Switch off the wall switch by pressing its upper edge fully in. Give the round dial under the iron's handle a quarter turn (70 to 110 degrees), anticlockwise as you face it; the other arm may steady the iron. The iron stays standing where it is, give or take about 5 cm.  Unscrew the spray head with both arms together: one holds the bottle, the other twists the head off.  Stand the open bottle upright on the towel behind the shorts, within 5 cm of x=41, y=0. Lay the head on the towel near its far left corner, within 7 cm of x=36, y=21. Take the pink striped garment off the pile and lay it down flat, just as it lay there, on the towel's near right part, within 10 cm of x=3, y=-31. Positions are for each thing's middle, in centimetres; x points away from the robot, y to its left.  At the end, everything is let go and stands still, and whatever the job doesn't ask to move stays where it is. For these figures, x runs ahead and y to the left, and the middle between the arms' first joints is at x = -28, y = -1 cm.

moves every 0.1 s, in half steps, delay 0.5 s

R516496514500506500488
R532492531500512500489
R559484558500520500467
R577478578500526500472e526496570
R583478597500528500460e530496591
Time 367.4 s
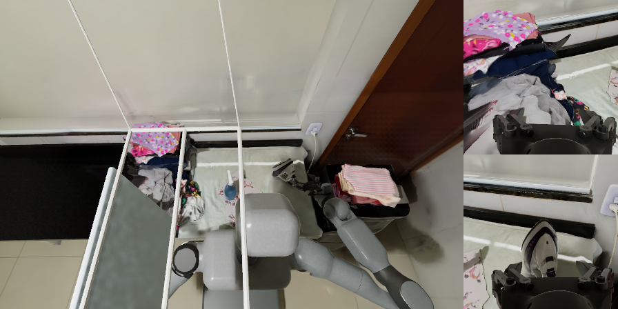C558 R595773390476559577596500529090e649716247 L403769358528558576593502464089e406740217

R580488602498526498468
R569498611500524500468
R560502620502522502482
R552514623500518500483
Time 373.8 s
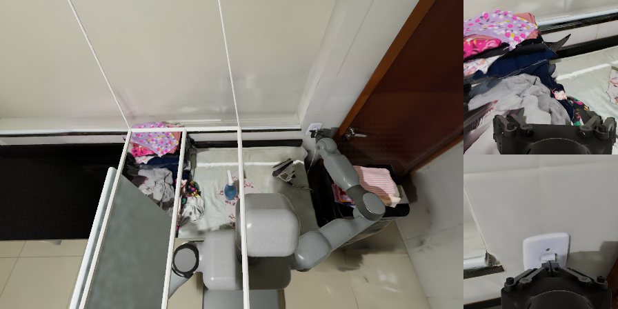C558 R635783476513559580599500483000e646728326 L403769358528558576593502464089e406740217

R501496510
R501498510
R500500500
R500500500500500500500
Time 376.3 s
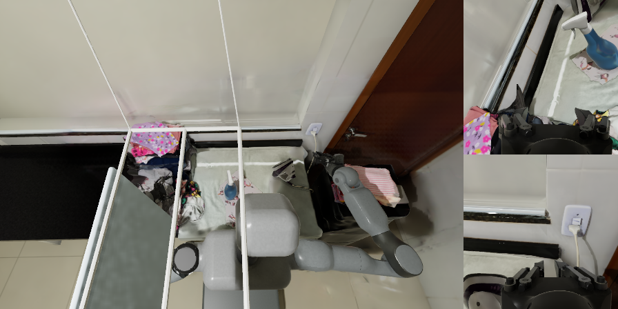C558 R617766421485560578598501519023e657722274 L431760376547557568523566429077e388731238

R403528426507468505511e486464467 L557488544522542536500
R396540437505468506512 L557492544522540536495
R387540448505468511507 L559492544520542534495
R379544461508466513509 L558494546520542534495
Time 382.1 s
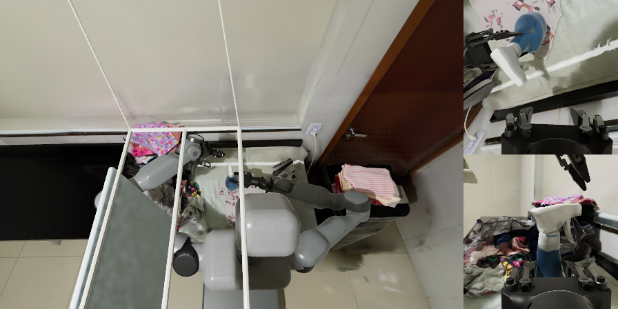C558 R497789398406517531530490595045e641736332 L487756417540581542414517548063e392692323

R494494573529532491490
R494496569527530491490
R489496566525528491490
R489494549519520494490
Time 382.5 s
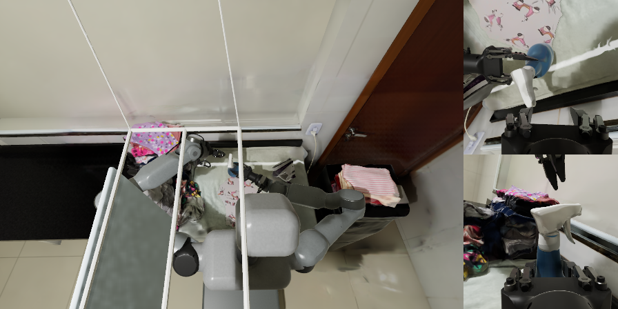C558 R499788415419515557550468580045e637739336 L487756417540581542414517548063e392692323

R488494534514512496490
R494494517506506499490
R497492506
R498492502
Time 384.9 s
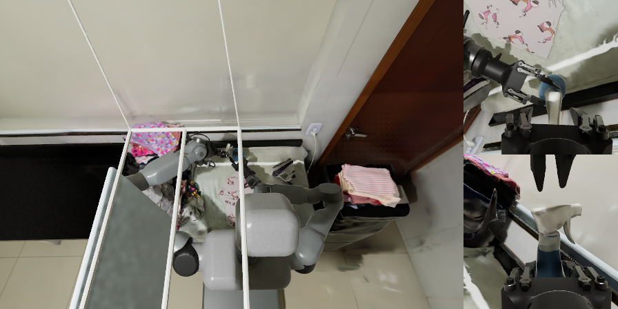C558 R499787437443504582567444549045e622748348 L493765421540581542415516550063e398689329

L499512510
L498506502
hold
hold
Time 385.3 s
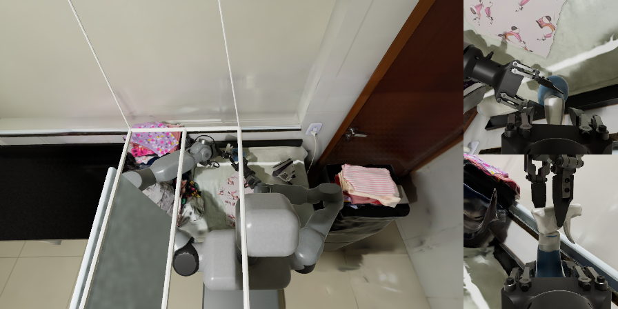C558 R499787437443504582567444549045e622748348 L497774426540581542415516550058e403689335

hold
L498502502500500500460
L498502502500500500460
L498500500498500500460
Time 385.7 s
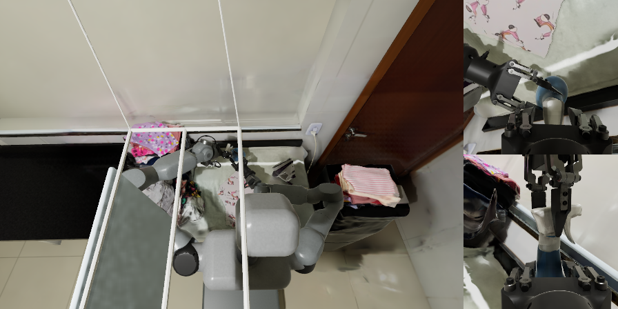C558 R499787437443504582567444549045e622748348 L497776427540581543415516550056e405687337

L502500498498500500468
L502500500500500500468
L502500500500500500468
hold
hold
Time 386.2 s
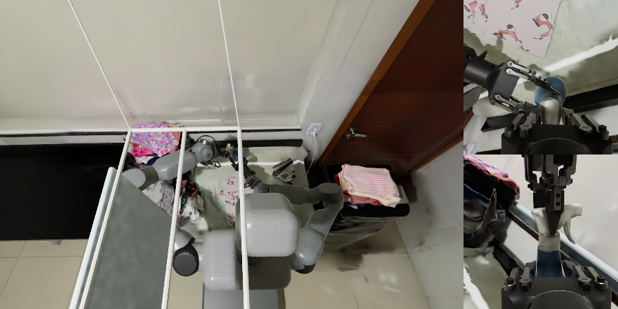C558 R499787437443503582567444549045e622748348 L497776428540581543415516550032e405687337

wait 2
L502500498493484491490
L502500498484468484490
L500498498475448473490
L500498500466430464490
L500498500463426462490
L498498500466426464490
L498498500465426462490
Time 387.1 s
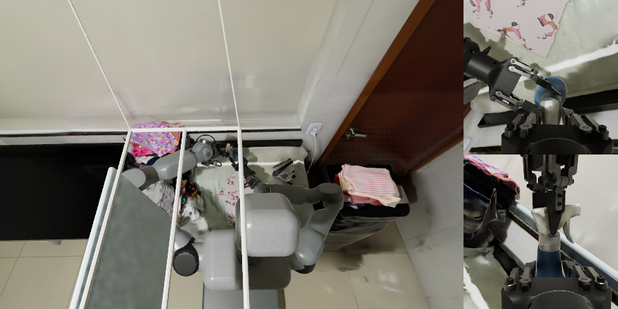C558 R499787437443503582567444549045e622748348 L497776428539581543411521541032e405688337

L498498498463426462490
L496498500463426462490
L496498500464426464490
L496500500463426462490
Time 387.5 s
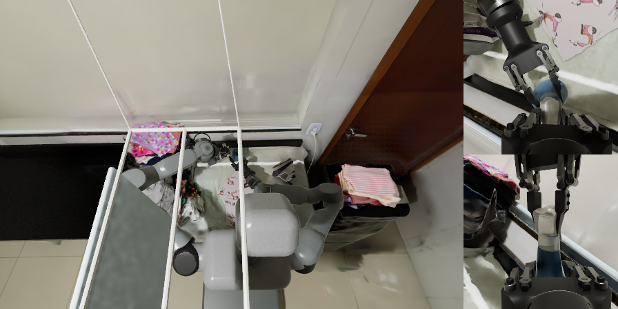C558 R499787437443503582567444549045e622748348 L497776427539582542414549485032e405690338

L496500500463426462490
L496502500463424462490
L496502500464424464490
L496502500463426462490e513450494
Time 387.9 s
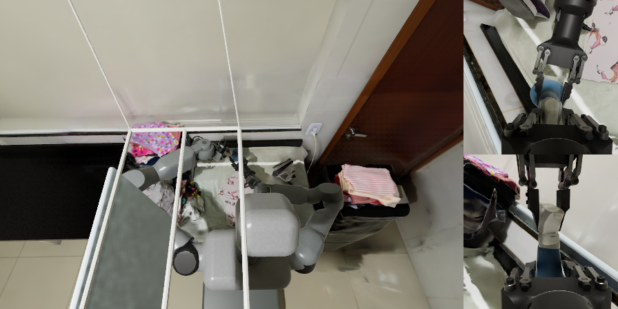C558 R499787437443504582567444549045e622748348 L497775427539582542455557431032e404694339

L492502501464426464490
L490502499462420464490
L490502499459416460490e511464493
L490502499457412459490e505480493
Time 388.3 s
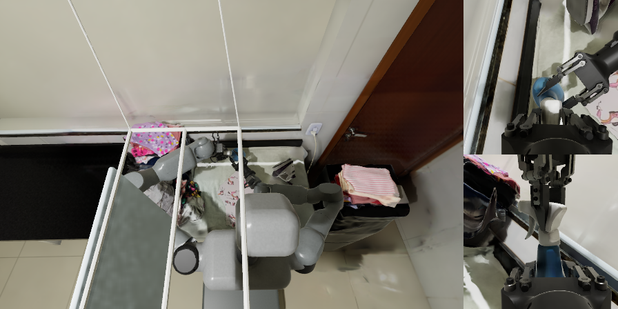C558 R499788437443504582567443549045e622748348 L497775427539582542517538409031e402700340

L490504497455410457490
L492504497462426466490
L494504497471444473490e502488496
R504500502 L496504498487476487490e504488496
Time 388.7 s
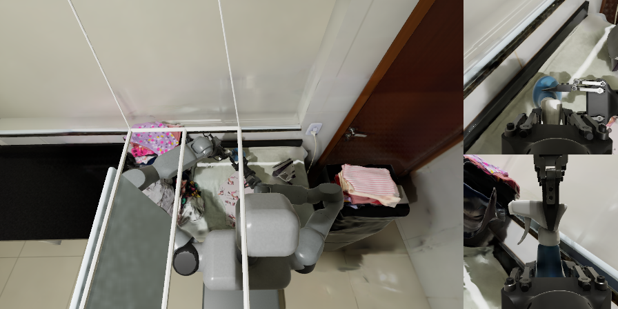C558 R500788437443504582567443549045e622748348 L498774428540582542566506425031e405692339

R504500502 L496504496
R504500502 L496504496
R504500502 L498502496
R504500502 L498502498
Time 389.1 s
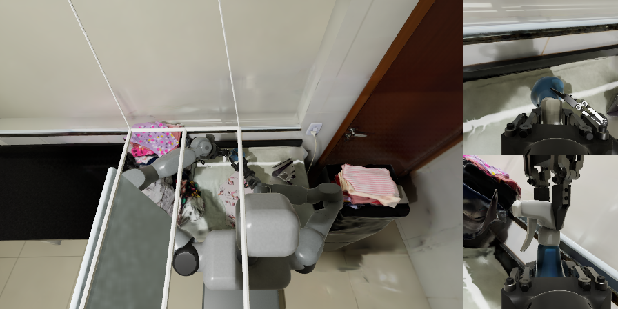C558 R499787436443504582567444549045e622748348 L497774428540582542591470473031e405690338

L496504498
L496504498
L496502498
L496500496
L496496496
L493494495
L493496495
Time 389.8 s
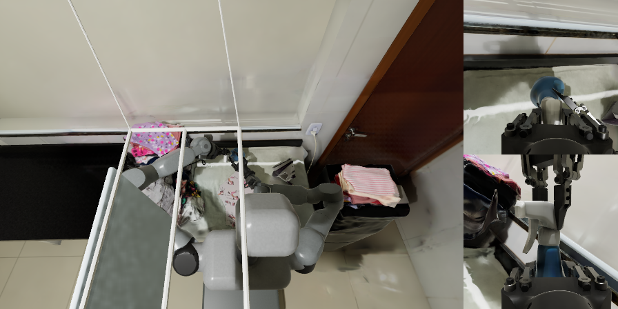C558 R499787436443504582567444549045e622748348 L497774427540582541592465480031e405688338

L493496495
L493496495
L493496495
L494498499
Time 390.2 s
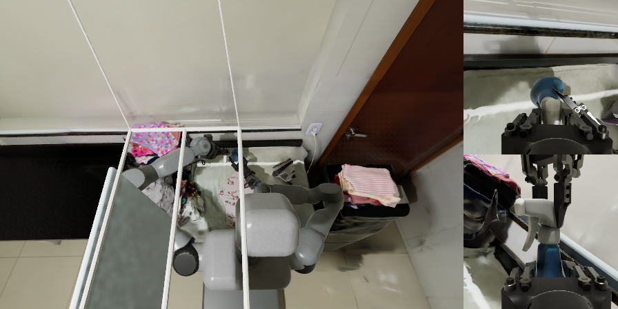C558 R499787436443504582567444549045e622748348 L496773427540582541592465479031e405688337

R494500497 L496496502e504488498
R491500495 L498496504e506488499
R491500495 L503494506
R494500497 L505494506
